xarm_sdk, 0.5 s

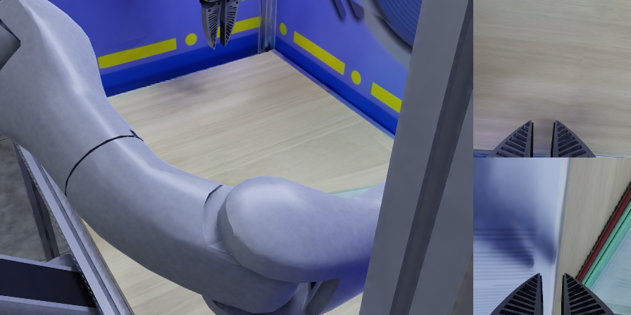R 558 -340 49, 36 17 -92, -14 98 13, 23. L 503 371 178, -3 13 -99, -99 -17 0, 22. Camera -5 -750 788, 35 71 -61, 90 -44 0
right.set_servo_cartesian([558.2, -340.2, 48.7, 172.1, 22.1, -174.8])
right.set_gripper_position(165)
left.set_servo_cartesian([503.0, 370.6, 177.9, 179.7, 7.9, -80.2])
left.set_gripper_position(159)

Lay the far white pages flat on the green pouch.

right.set_servo_cartesian([561.8, -341.4, 25.1, 171.9, 22.0, -174.9])
right.set_gripper_position(172)
left.set_servo_cartesian([503.0, 370.4, 178.0, 179.7, 7.9, -80.3])
left.set_gripper_position(167)
